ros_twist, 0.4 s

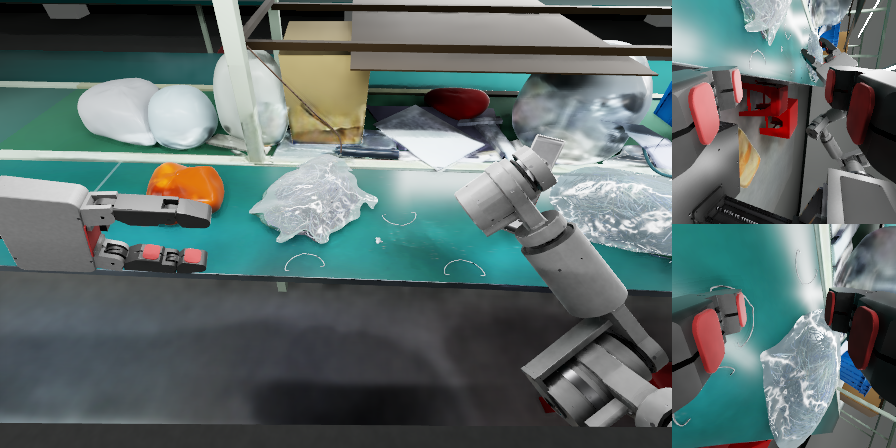R 741 -470 63, 59 -49 -64, 54 -35 76, 106. L 537 261 139, 18 -93 -32, 0 -32 95, 106. Base. Head 0 46. Camera 137 1 601, 69 0 -72, 1 -100 0

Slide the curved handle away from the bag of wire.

right_twist: {linear: {x: 0.022, y: 0.052, z: -0.003}, angular: {x: -0.01, y: 0.00, z: -0.07}}
right_gripper: {position: 0.106}
left_twist: {linear: {x: 0.000, y: 0.000, z: 0.000}, angular: {x: 0.00, y: 0.00, z: 0.00}}
left_gripper: {position: 0.106}
cmd_vel: {linear: {x: 0.000, y: 0.000}, angular: {z: 0.000}}
head: {pan: 0.00, tilt: 0.00}
